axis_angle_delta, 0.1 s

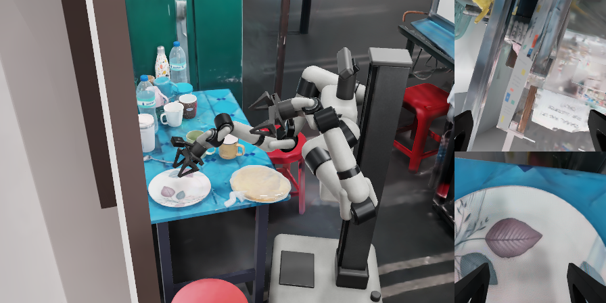R 564 98 78, 63 36 -69, 50 -87 1, 59. L 279 252 410, 92 0 -39, -13 94 -31, 89. Camera 179 1574 1199, 11 -82 -56, -99 -13 0

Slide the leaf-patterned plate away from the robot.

right position: -2.0 -0.5 5.1; rotation: 0.54 -0.47 0.70 1.4; gripper: 6.0
